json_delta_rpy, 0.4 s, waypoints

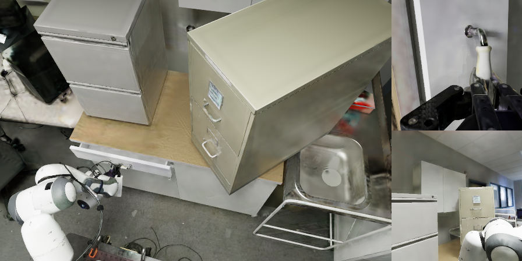R 597 182 -88, 85 -5 -52, -52 5 -86, 13. Camera 96 -424 1420, 49 14 -86, 28 -96 0

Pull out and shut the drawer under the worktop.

{"arm": {"position": {"x": 63.0, "y": 5.9, "z": 1.8}, "rotation": {"roll": -1.6, "pitch": -1.0, "yaw": 2.1}, "grip": 0.00}}
